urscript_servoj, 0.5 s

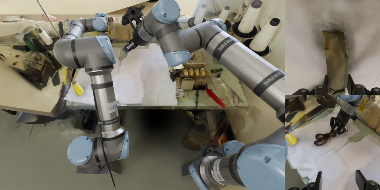R joints 120 -92 98 -128 -79 -17, 428 127 389, 36 43 -83, 76 -65 0, 58. L joints -79 -140 -62 -102 98 11, 628 355 23, -57 2 -82, -4 -100 0, 32. Camera -123 50 939, 48 3 -88, 3 -100 -2
servoj([2.0948, -1.6082, 1.7099, -2.2368, -1.3823, -0.2928]) # right
rq_move(88) # right
servoj([-1.3743, -2.4391, -1.0859, -1.7875, 1.7086, 0.1876]) # left
rq_move(162) # left

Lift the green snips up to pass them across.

rq_move(89) # right
servoj([-1.3745, -2.4192, -1.0709, -1.8224, 1.7086, 0.1875]) # left
rq_move(97) # left
